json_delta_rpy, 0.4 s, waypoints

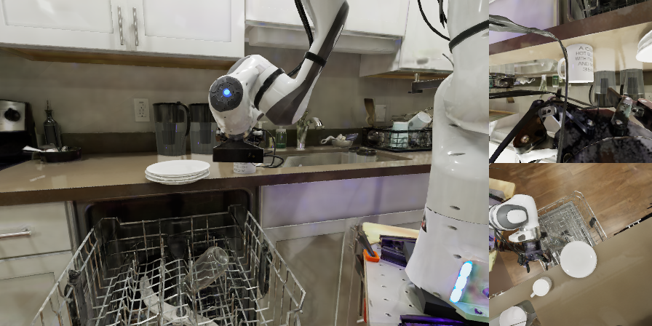R 520 -224 120, 29 -87 -40, 95 31 1, 83. Camera 184 526 224, 39 -90 -21, -92 -40 0

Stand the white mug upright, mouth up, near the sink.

{"arm": {"position": {"x": 4.4, "y": 4.4, "z": -27.4}, "rotation": {"roll": -15.6, "pitch": -4.4, "yaw": -3.3}, "grip": 1.00}}
